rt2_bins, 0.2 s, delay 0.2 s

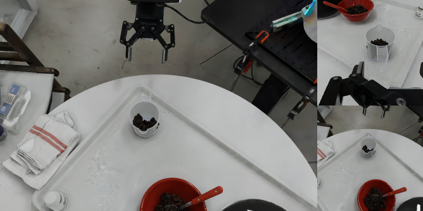R 453 -271 144, 63 56 -54, 66 -75 -1, 88. Camera 740 80 831, -29 -31 -90, -73 69 0

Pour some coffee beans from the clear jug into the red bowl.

1 128 128 128 128 128 128 1
